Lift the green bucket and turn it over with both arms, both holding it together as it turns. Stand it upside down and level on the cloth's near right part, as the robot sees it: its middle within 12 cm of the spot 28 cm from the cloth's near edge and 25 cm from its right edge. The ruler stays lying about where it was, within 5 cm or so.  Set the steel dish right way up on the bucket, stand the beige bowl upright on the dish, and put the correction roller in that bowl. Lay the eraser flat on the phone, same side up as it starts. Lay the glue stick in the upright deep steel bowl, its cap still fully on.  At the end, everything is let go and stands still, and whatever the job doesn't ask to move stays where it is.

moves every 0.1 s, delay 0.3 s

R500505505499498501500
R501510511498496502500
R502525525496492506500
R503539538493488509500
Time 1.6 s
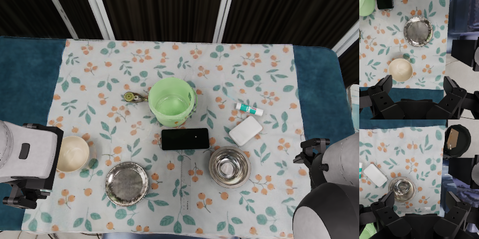C568 R565632269500600500496500400085e558547152 L438631275501600502496503400085e432548155

R503552551490484513500
R502560560488483515500
R502564566487482516500
R503566569488482516500
R503565570489482516500
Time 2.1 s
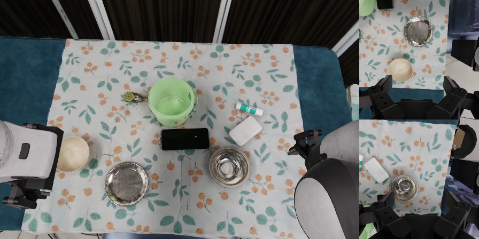C568 R566640276494600498509498400085e560543164 L438631275501600502496503400085e432548155

R504564569490482516500
R504563569492482517500
R503562566492482517500
R504561565493482518500
R505560564493482519500
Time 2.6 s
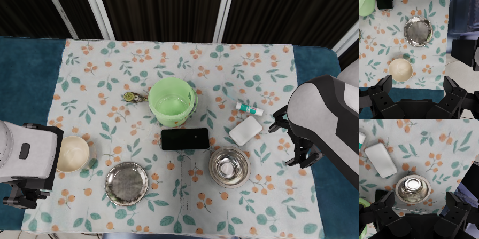C568 R568661297477596483533491406085e563542205 L438631275501600502496503400085e432548155

R505558563494484520500
R503556561495485520500
R501547551496488517500
R500537541497491514500
R498523527498495510500
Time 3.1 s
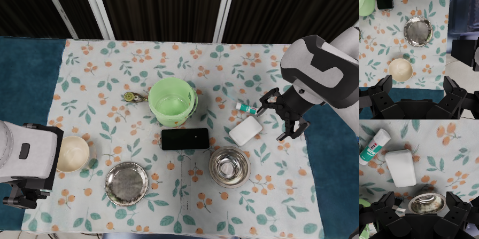C568 R570680318464589470554494416085e565558238 L438631275501600502496503400085e432548155

R496511517499497507500
R495502510500499505500
R495499506500499504500
R495499504499500504500
R495500502499500504500
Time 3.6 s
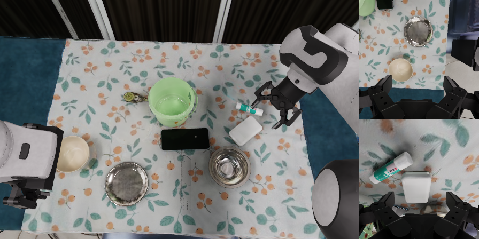C568 R572692329458584464562498422085e570575253 L438631275501600502496503400085e432548155

R497502502499500503500
R499504502
R500505502
R500504501
R500502501
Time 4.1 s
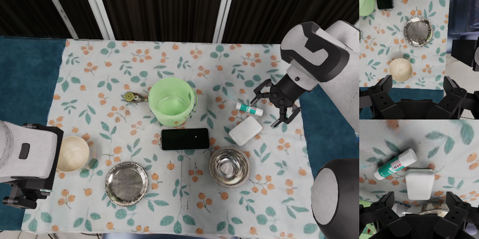C568 R570690329457582464563499422085e570575254 L438631275501600502496503400085e432548155

hold
R499498500
R499498500
R500498499
R500498498
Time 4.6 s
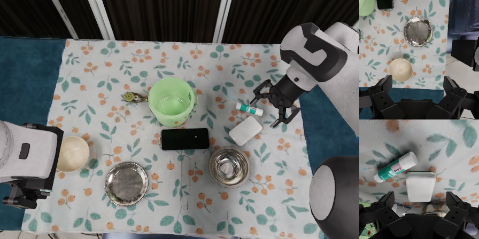C568 R570692330456582463563499422085e571577255 L438631275501600502496503400085e432548155

R500499498
R500499498
R500499498
R500499498
R500499498
R500499498
R500499498
R500499498
R500499498
R494509494500502500500
R490517490
R486523488500503500500
R486523490501503500500
R487521492
R490517494
R492515496
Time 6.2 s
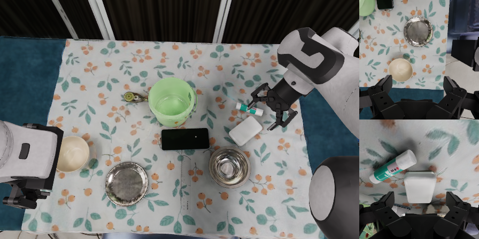C568 R568695328454581463562499421085e570577255 L438631275501600502496503400085e432548155

R493513497
R493512497
R493512498
R493512498
R494511498
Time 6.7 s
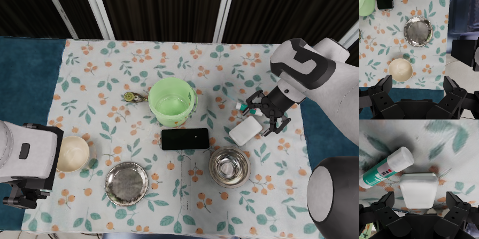C568 R565700325454581463561499421085e570577255 L438631275501600502496503400085e432548155

R495509499
R497507501
R498505502
R498505503
R498504503
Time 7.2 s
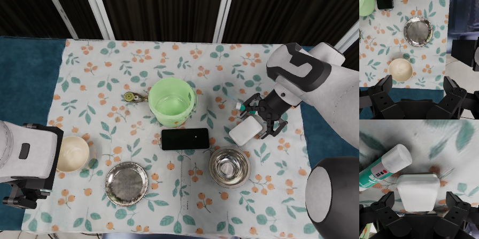C568 R564703323454581463560498420085e569577255 L438631275501600502496503400085e432548155

R498504501
R498503500
hold
hold
hold
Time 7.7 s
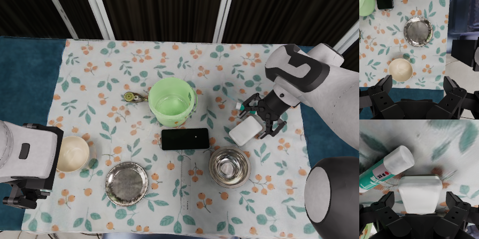C568 R563704324454581465560500420085e569577255 L438631275501600502496503400085e432548155

hold
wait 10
R500500500500500500460
R500500499500500500460
R500500500500500500460
R500500500500500500460
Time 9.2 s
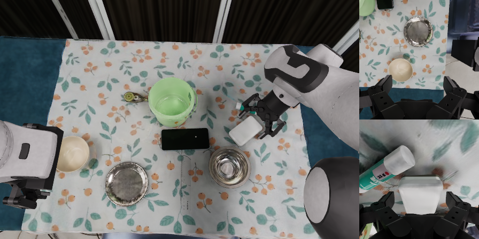C568 R563704324454582465560500420085e569577255 L438631275501600502496503400085e432548155

R500498500500500500460
R500498499500500500460
R500498500500500500460
hold
hold
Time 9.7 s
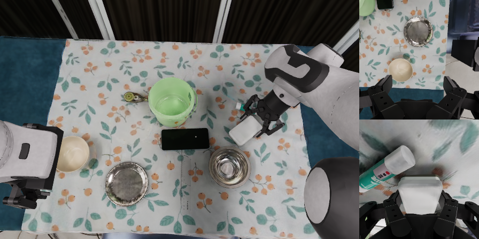C568 R563704324454582465560500420060e569577255 L438631275501600502496503400085e432548155

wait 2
R500494500
R500489500
R497477501499501500490
R493466500499503499490
R478461497499510499490
R464460494499517498490
R447468487499525498490
R436477482499529497490
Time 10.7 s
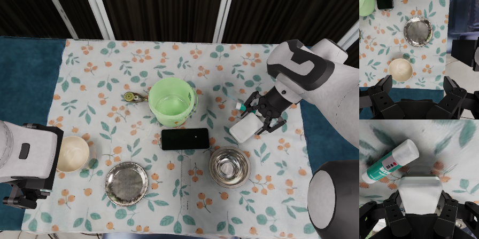C568 R563698325453582467560502420060e568574253 L438631275501600502496503400085e432548155

R431491475498532498490
R430500470497533498490
R438509470497529499490
R445514473497525499490
R457516482498517499490
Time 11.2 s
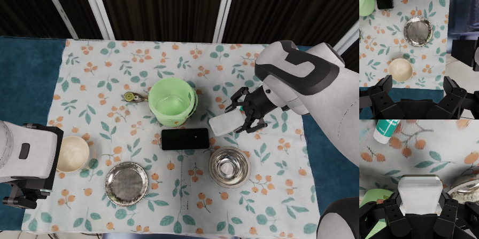C568 R545688324446582481536502407060e563562243 L438631275501600502496503400085e432548155

R466517491498511499490
R472517499499507499490
R475517504499504500490
R479518507499503500490
R481520507
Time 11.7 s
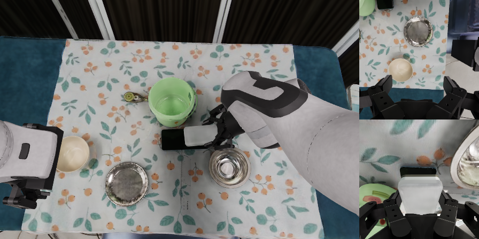C568 R524694314443582496508501400060e556556237 L438631275501600502496503400085e432548155

R485520508
R487518509
R488515510
R489512512
R490510513
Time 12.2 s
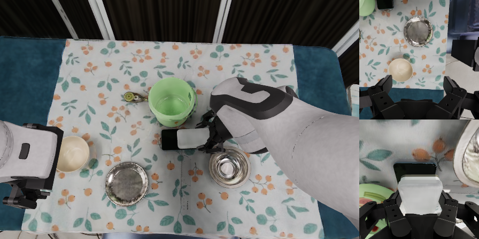C568 R519697313443582497505500400060e554557238 L438631275501600502496503400085e432548155

R491508513
R491508513
R491508513
R491508513
R491508512
R494506509
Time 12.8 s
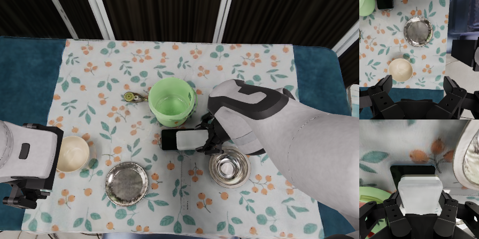C568 R519699312443582497505499400060e554558239 L438631275501600502496503400085e432548155

R497504506
R500501503
R501498500
R502496499
R502496498
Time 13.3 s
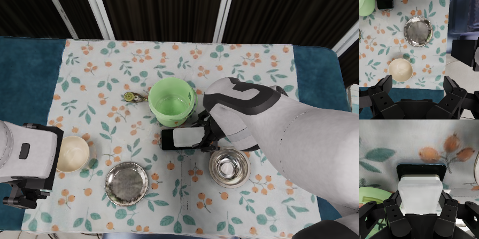C568 R516702316443582497505500400060e554561242 L438631275501600502496503400085e432548155

R502496498
R502496498
R501496498
R501496498
R500496498
R500496497
R500497497
R500499496
R500500495
R500500495
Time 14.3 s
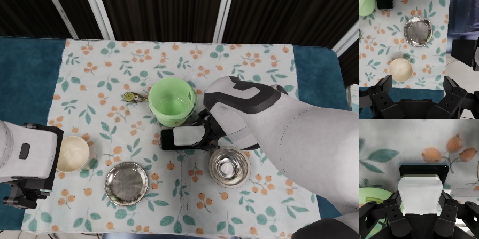C568 R516701317443582498504500400060e554561242 L438631275501600502496503400085e432548155

R500500496
R500500498
hold
hold
hold
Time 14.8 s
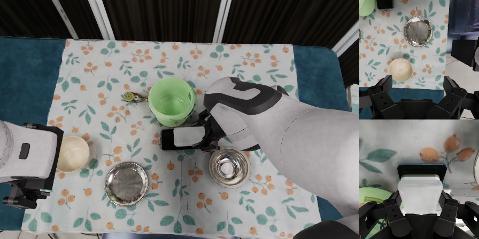C568 R516701316443582497504500400060e554561242 L438631275501600502496503400085e432548155

R500500500500499500516
R500500500500499500516
R500500500500499500516
R500500500500499500513
hold
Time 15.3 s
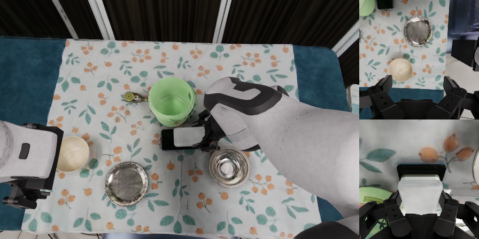C568 R516701316443582497504500400062e554561242 L438631275501600502496503400085e432548155

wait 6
R504496500
R508491501
R519482504499501498495
R530474508499503495495
R545473517497507489489
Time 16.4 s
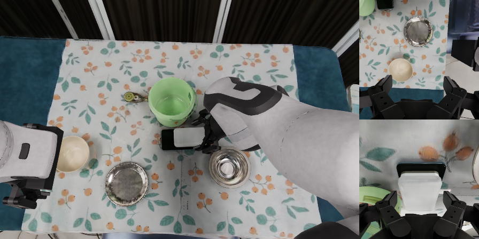C568 R516701316443582497505500400076e554560241 L438631275501600502496503400085e432548155

R554475525495510484494
R560481532495513479489
R561487540495515476494
R560493545496517474489
R560496548497518473494
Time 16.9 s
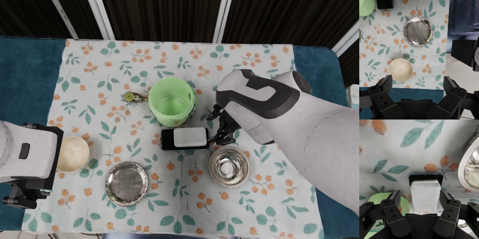C568 R528694319450587497502498400065e556557237 L438631275501600502496503400085e432548155

R558499549498517473492
R557503550499517474500
R545507543499513479500
R534510536500510483500
R519511526499506489500
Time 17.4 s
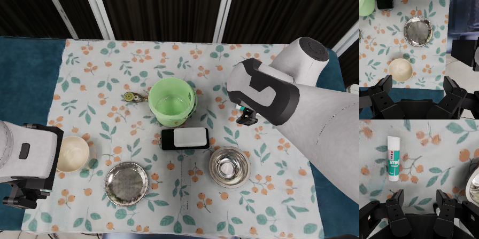C568 R555686333482598499479495402053e554557237 L438631275501600502496503400085e432548155

R509510518499504493500
R503508513500502496500
R501506511500502497500
R501505510500501497500
R501505510500501497500
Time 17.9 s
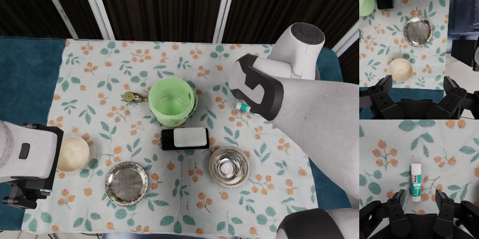C568 R565687341498600500469499405052e551561242 L438631275501600502496503400085e432548155

R500505509
R500505506
R500504503
R501502501
hold
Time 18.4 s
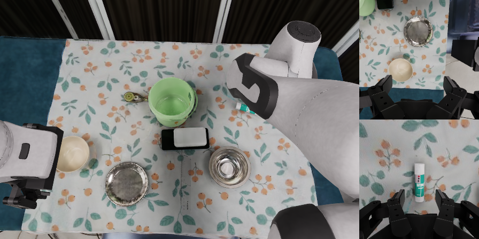C568 R566687342499600500468500405052e550562243 L438631275501600502496503400085e432548155

R501497499
R501497498
R500497498
R499498498
R499498498
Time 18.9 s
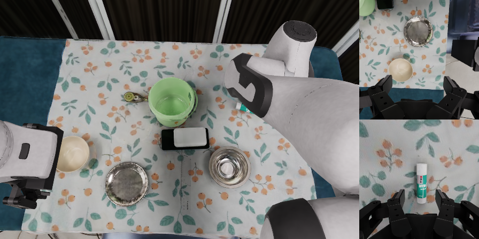C568 R566689344501600500468500405052e549564244 L438631275501600502496503400085e432548155

R499498498
R499498498
R499498498
R499498498
R499498498
R499498498
R499499498
R499500498
R500501498
R500501497
R500501497
R500501498
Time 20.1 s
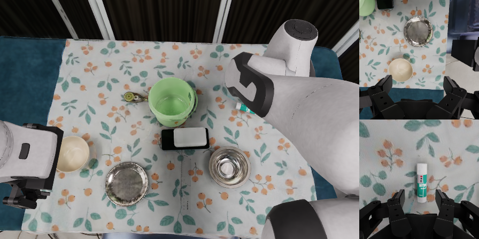C568 R566688344501600500468500405052e549563244 L438631275501600502496503400085e432548155

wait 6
R500513501
R500523501
R500530502
R501533504
R501532505
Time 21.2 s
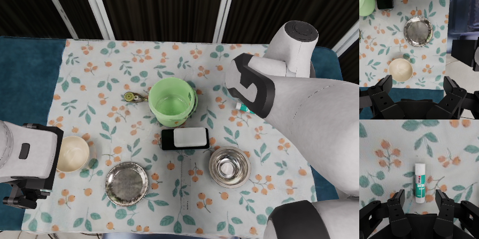C568 R566689342500600499468499405052e550563244 L438631275501600502496503400085e432548155

R501529506
R501525507
R501521507
R501519508
R500518508
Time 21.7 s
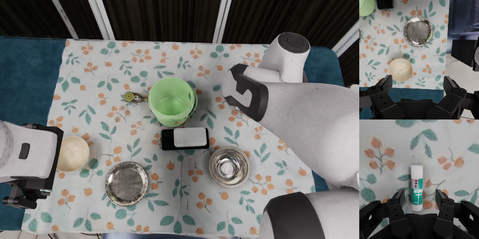C568 R565697341501600499468499405052e550566246 L438631275501600502496503400085e432548155

R500519508
R500518508
R500515508
R500513508
R500511509
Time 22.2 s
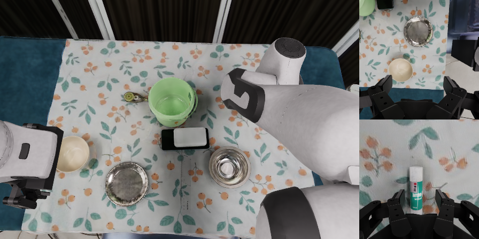C568 R566700341501600499468499405052e550568248 L438631275501600502496503400085e432548155

R499509509
R499509509
R499509508
R499507508
R500504507
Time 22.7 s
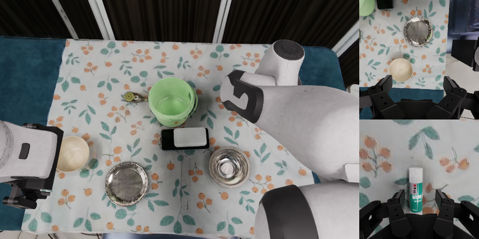C568 R566702341501600499469499405052e550569249 L438631275501600502496503400085e432548155

R500501506
R501499503
R501498500
R501498498
R501498497
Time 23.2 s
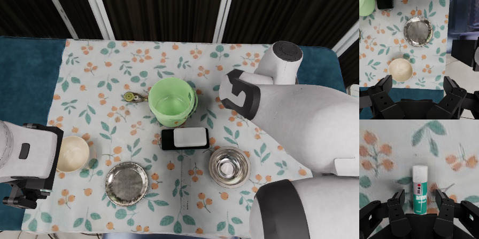C568 R565704343500600500468500405052e549571250 L438631275501600502496503400085e432548155

R501498497
R500498497
R500498497
R499498497
R499498497
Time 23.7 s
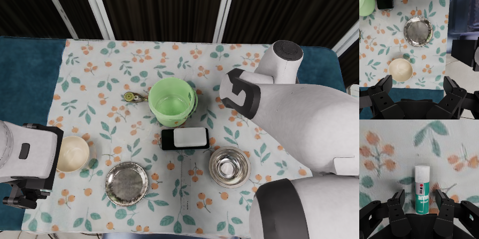C568 R566704343500600500468500405052e549571251 L438631275501600502496503400085e432548155

R499498497
R499498497
R499498498
R499498498
R499498498
R499498499
R499498499
R499499499
R500499498
hold
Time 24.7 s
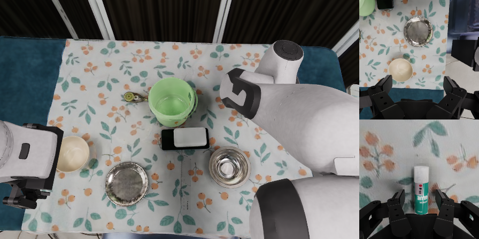C568 R566704343500600500468500405052e549571251 L438631275501600502496503400085e432548155

R500500498
R500501498
R500501498500501500460
R500500499500501500460
R500500500500501500460
R500499500500500500464
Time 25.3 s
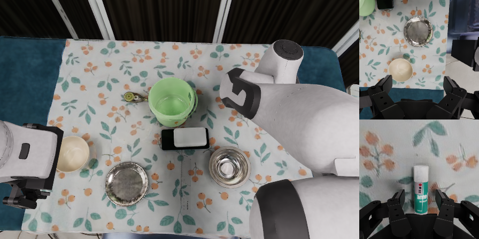C568 R565704343500600500468500405051e549571250 L438631275501600502496503400085e432548155

R500500501500500500478
R500500500500500500478
R500500500500500500478
hold
hold
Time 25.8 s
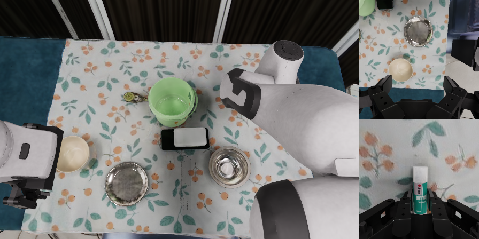C568 R566704342500600499468500405022e549570250 L438631275501600502496503400085e432548155

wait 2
R500495501
R500490501
R498481495
R496472489500499500490
R489470471500496500490
R484471456500494499490
R479475440499491499490
R477478432500489498490
R477480429501488498490
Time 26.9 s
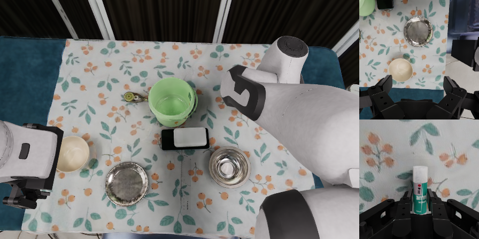C568 R563697340499600500469500405022e549565246 L438631275501600502496503400085e432548155

R477481428502488497490
R478482428502488497490
R478483430502489498490
R478487434503490498490
R479490438503491498490
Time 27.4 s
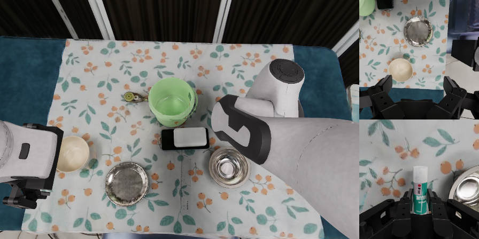C568 R554691319498600498478497402022e549553231 L438631275501600502496503400085e432548155

R484494452503493498490
R488496465503495499490
R494496484504497499490
R498496497504498498490
R500496505503499498490
